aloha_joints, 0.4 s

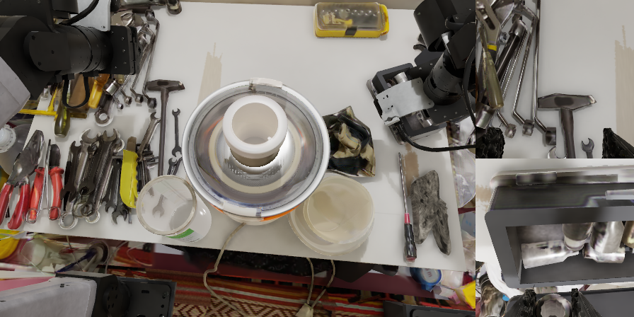R joints 18 112 89 -61 18 -94, 388 -238 87, 18 -26 -95, 93 35 8, 22. L joints 0 86 71 -36 0 0, 406 309 186, 62 -1 -78, 0 -100 0, 56. Camera 86 67 600, 32 7 -94, 9 -100 -4
[-0.002, 1.500, 1.240, -0.633, -0.001, -0.007, 0.60, 0.315, 1.961, 1.556, -1.067, 0.310, -1.633, 0.23]

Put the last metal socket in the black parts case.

[-0.002, 1.500, 1.240, -0.633, -0.001, -0.007, 0.60, 0.289, 2.009, 1.571, -1.063, 0.254, -1.663, 0.16]
